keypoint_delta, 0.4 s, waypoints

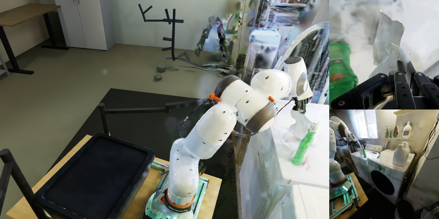R 725 734 978, 47 88 8, 65 -41 64, 8. Camera 948, 0 59 80, 100 0 0

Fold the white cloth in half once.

R520443519500498498489507487
